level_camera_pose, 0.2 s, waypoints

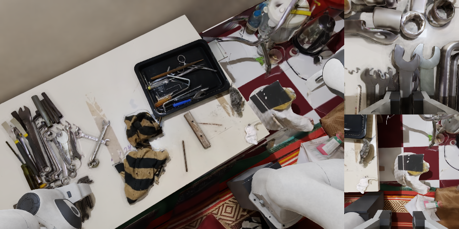R 487 717 339, 0 100 -2, 89 0 45, 23. L -387 997 -32, 1 100 1, 89 -1 46, 12. Camera 1015, 0 95 30, 100 0 0
R622679335500600498589500545023 L403749242501600501589499546012

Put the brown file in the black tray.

R622679335500600499589501545023 L404735242501600499588499547000
